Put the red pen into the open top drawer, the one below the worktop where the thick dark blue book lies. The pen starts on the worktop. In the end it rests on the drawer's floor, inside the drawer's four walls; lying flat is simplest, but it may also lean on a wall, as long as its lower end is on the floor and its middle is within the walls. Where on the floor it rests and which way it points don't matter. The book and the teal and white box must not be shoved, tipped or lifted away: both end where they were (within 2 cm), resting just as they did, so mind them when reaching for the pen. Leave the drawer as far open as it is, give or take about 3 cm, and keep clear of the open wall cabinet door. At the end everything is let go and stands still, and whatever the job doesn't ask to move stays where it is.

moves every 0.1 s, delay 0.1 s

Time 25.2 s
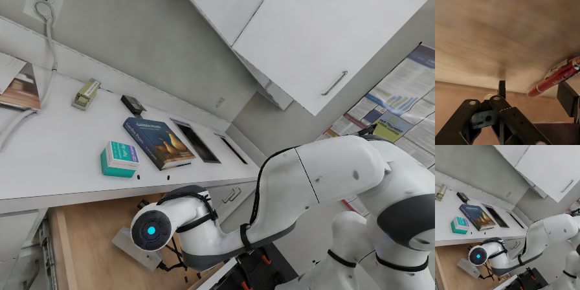C516 R530625380513564576401500517061e592487322

hold
hold
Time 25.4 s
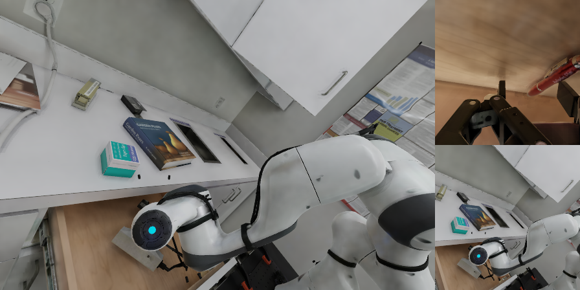C516 R530624380513564576401500517061e592487322

hold
hold
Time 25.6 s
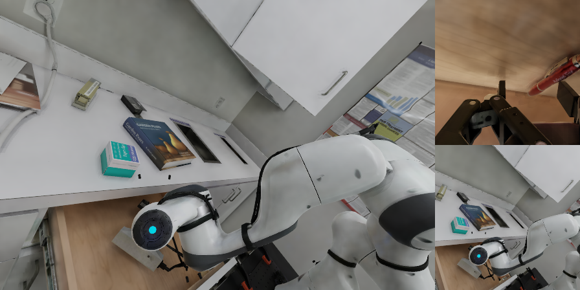C516 R530624380513564576401500517061e592487322

R500501501500499500460
R500501501500499500460
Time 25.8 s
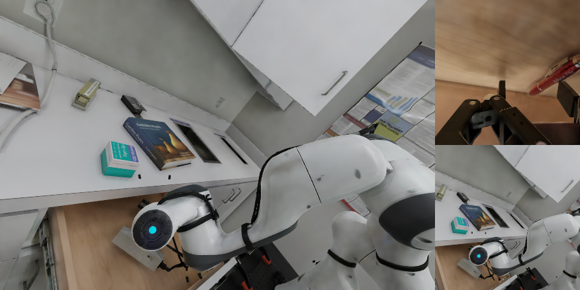C516 R530624380513564576401500517060e592487322

R499501501500500500460
R499500501500500500460
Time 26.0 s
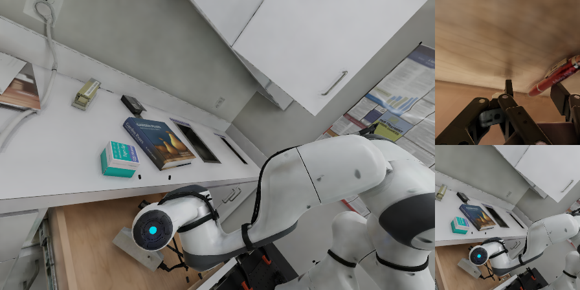C516 R530625380513564576401500517043e592487322

R499500501500500500463
R499500501500500500473
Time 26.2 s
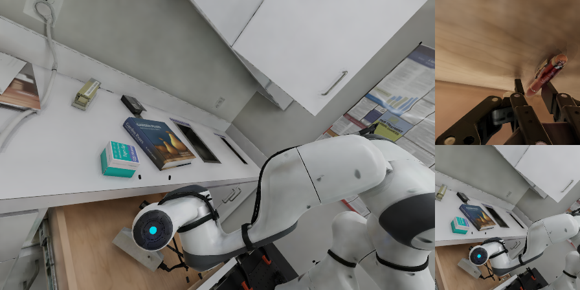C516 R530625380513564576401500517022e592487322

R499500501500500500483
R499500501500500500490
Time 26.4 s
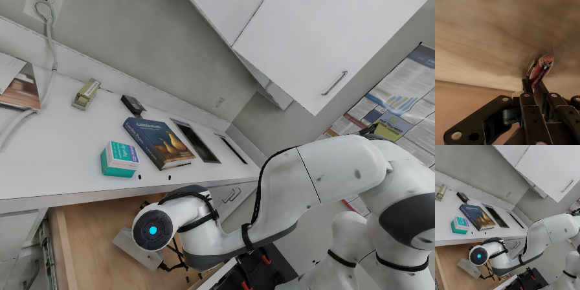C516 R530625380513564576401500517011e592487322

R499500501500500500490
R499500501500500500490
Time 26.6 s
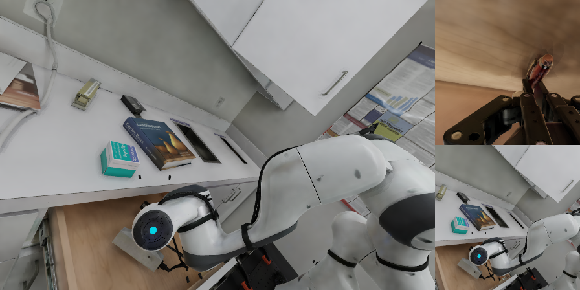C516 R530625380513564576401500517011e592487322

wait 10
R503492494
R506483489
R511471480
R517461474
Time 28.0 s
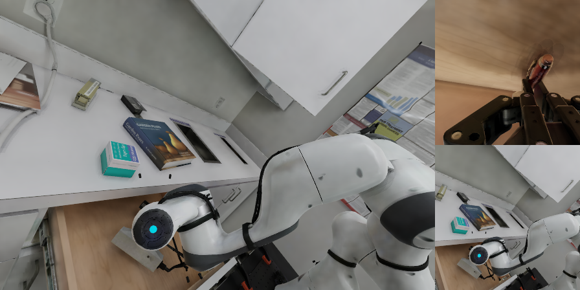C516 R529624378512565575401499517011e593485322

R522463465
R524469461
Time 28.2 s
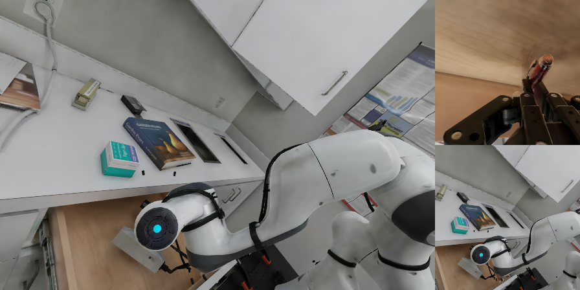C516 R530619375512565575401499516011e595482322

R523480469
R520498479
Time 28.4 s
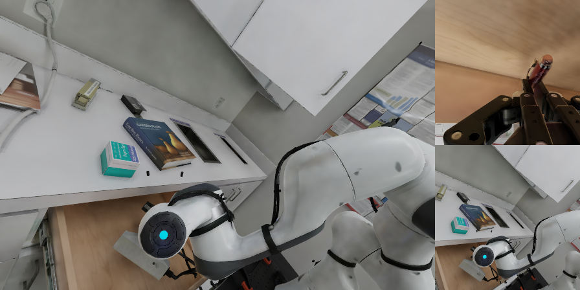C516 R531615369511565575401499515011e598478321

R517511489502502499490
R515518494502503499490
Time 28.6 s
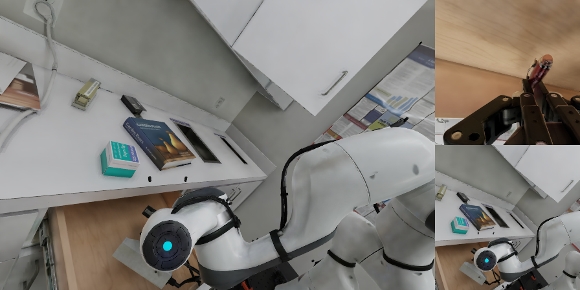C516 R533614365510566575401500514011e599477320

R512520496502503499490
R508518497502503500490e495516484
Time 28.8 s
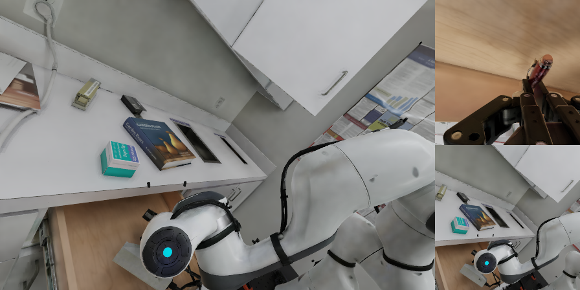C516 R534616364511565575401500514011e599477319

R506518497502503500490e495516483
R502516498
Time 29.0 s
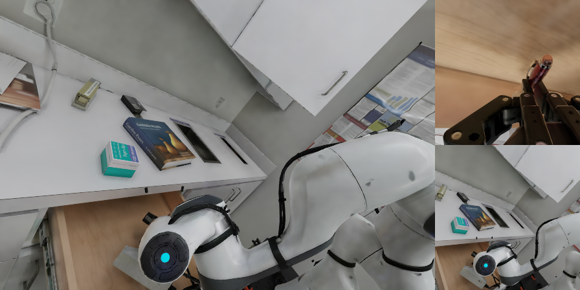C516 R536618364512565575401501515011e599478318

R500515499
R500517499
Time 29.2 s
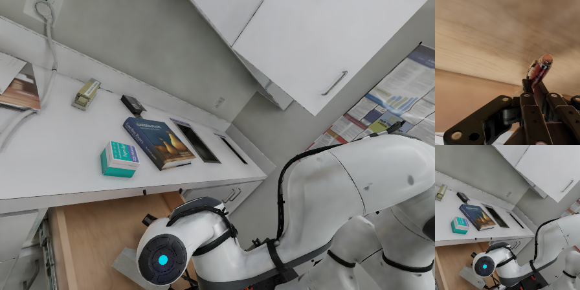C516 R536619364513565575401501516011e598479318

R501518499
R501517499
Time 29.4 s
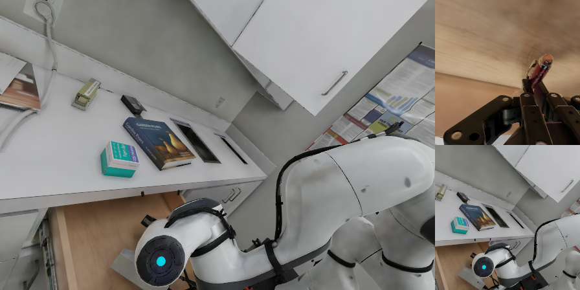C516 R536620364513565575401501516011e598480317

R500514499
R500510498
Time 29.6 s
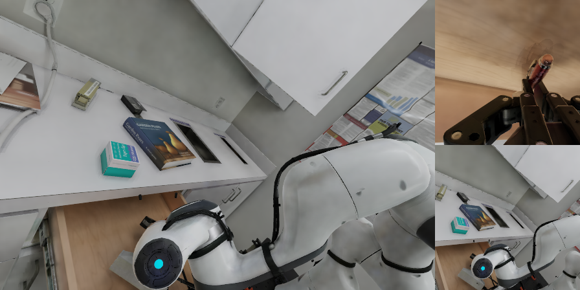C516 R536622364513565575401501516011e597482317

R500508498
R500506498
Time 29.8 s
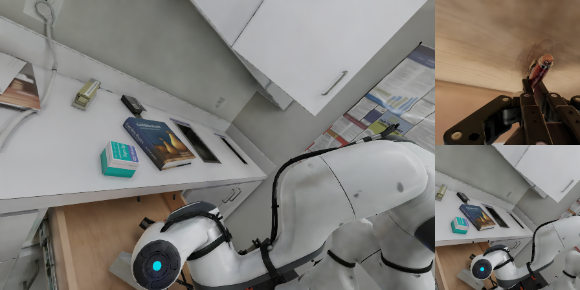C516 R536623364513565575401502516011e597482317

R500506499
R500506499
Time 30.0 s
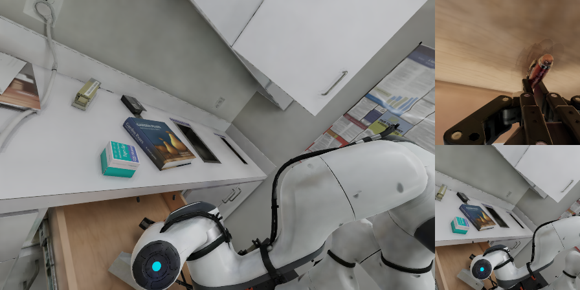C516 R536623364513565575401501516011e597482317

R500505499
R500504499
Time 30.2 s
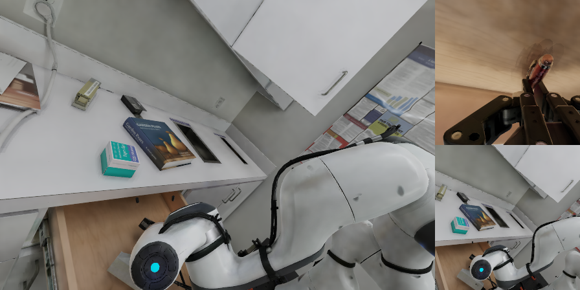C516 R536624364513565575401501517011e597483316

R500503500
hold
